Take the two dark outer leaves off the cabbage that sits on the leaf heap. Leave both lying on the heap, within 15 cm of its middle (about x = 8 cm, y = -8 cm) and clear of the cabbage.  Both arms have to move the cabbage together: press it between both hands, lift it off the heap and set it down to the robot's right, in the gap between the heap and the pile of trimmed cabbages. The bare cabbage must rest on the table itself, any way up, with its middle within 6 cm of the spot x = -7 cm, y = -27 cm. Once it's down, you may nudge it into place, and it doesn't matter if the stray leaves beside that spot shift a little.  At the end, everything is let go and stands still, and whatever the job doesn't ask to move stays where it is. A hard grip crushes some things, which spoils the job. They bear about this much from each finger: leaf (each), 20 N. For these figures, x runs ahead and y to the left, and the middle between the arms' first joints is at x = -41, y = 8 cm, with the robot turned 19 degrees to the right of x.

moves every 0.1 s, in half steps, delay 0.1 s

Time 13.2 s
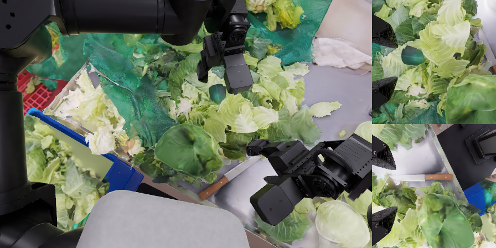C571 R536649275476594522444468576067e599558197 L513650338502600498403502474052e431569311

R387536461532482520500e524550486 L358478462470458489500
R399538478527482519500 L364490451468456485500
R416540491522484517500 L370502445467452483500
R447534497513490510500 L407534419465450477500
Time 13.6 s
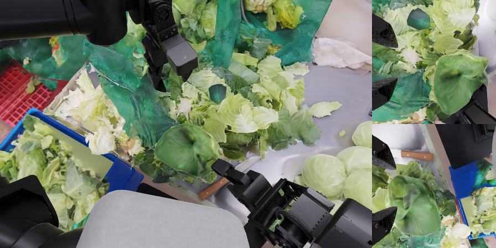C571 R517656273460583539442444559067e602565196 L485648328517596478418502443053e398575306

R465524494507494506500 L447556401467448470500
R485510500 L464558405472458474500
R493506494 L471550421477466479500
L482534445483478485500
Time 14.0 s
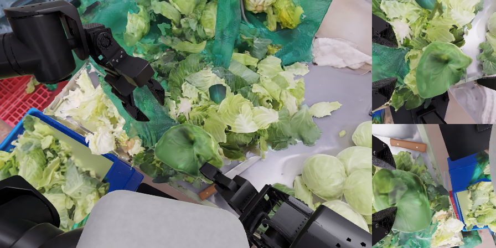C571 R512658272457581541442441556067e602566200 L478656314541586471439503421053e377586295

L486526460488486492500
L494512481494492496500
L496506491
L499504496
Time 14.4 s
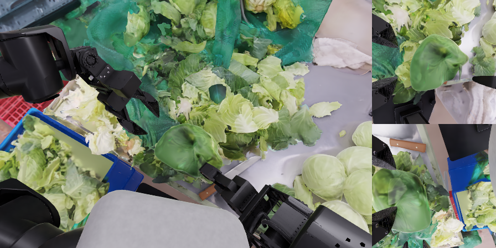C571 R512659272457581541442441556067e602566201 L476660308549582470446501416053e370593288

L499504496
L499502496
L499502496
L499502496
L499502496
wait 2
